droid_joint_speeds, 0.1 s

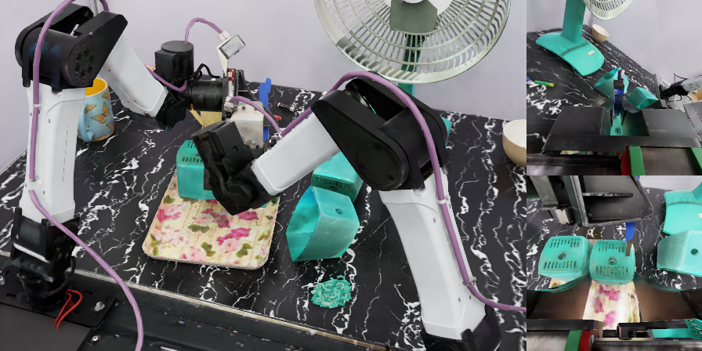R joints 65 119 68 19 49 26, 320 93 72, 92 18 -35, 19 -98 0, 82. L joints -11 113 54 54 62 -25, 400 71 147, 29 -95 -4, -83 -28 48, 11. Camera -475 -183 714, 76 23 -61, 30 -95 0

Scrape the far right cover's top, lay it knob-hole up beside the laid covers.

[0.00, 0.00, 0.00, 0.00, 0.00, 0.00, 0.52, 0.20, -0.01, -0.23, 0.52, 0.09, -0.23, 1.00]
